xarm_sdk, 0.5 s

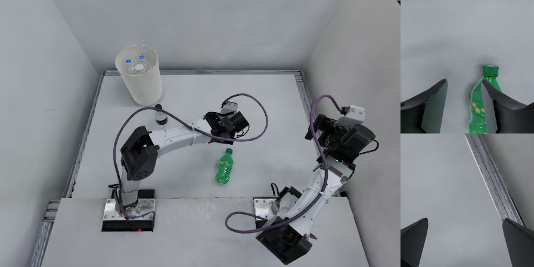R 232 -429 264, 88 -26 -39, -30 -95 -5, 88. L 271 -71 143, 59 -11 -80, -20 -98 -1, 42. Camera -160 18 956, 48 0 -88, 0 -100 0
right.set_servo_cartesian([231.8, -429.3, 263.7, -172.4, -66.5, -24.7])
right.set_gripper_position(849)
left.set_servo_cartesian([271.2, -71.3, 143.2, -179.2, -37.1, -11.8])
left.set_gripper_position(411)

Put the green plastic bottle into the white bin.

right.set_servo_cartesian([231.7, -429.4, 263.5, -172.5, -66.5, -24.5])
right.set_gripper_position(850)
left.set_servo_cartesian([233.1, -95.1, 101.0, -180.4, -31.4, -15.3])
